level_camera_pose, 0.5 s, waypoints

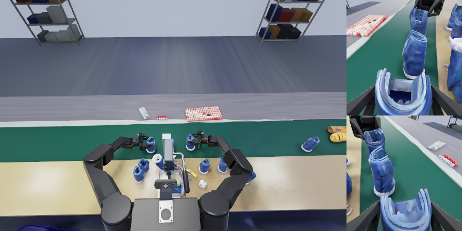R 138 1077 668, -91 29 31, 32 -1 95, 59. L -179 1089 647, 92 29 26, 27 -1 -96, 66. Camera 1227, 0 77 64, 100 0 0
R535769417409529531532499595059 L455772412592529526527499404066

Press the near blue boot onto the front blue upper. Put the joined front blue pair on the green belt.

R532734417410535527525490596019 L463747412589542518519502402025
